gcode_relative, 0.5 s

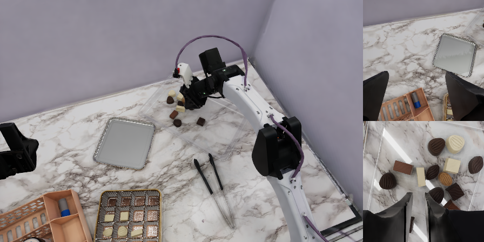R 597 -201 65, 42 56 -71, 78 -63 -4, 17. L 434 252 336, 89 -18 -42, -19 -98 1, 87. Camera 122 -9 765, 50 -18 -85, -33 -94 0

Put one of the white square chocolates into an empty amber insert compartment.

T1 G91 G1 X5.8 Y7.2 Z-17.1 A0.0 B0.1 C0.0 S29.5
